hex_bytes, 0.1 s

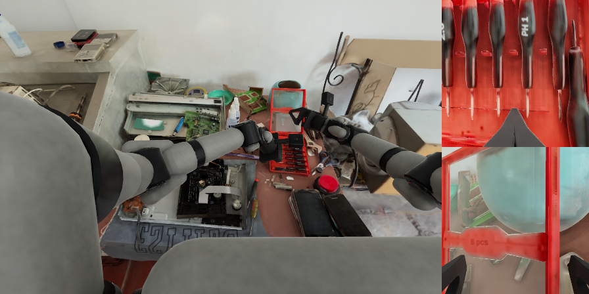R 318 484 651, -40 29 87, 86 45 25, 78. L 213 544 466, 55 83 11, -13 21 -97, 0. Base. Camera 556, 1 72 69, 100 -1 0

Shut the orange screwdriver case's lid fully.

8047D283081C7FC80B21580280B80C803808807FFF800800804
